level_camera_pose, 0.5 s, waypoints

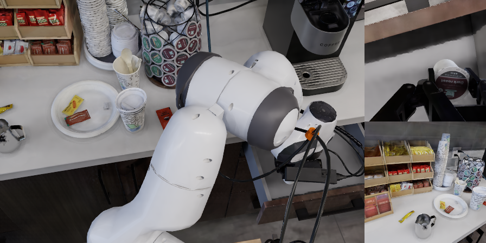R 339 1159 568, 0 100 -1, -100 0 8, 44. Camera 1107, 0 83 55, 100 0 0
R585790392500600499400500508044

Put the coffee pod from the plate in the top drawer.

R590803391500600499400500508003
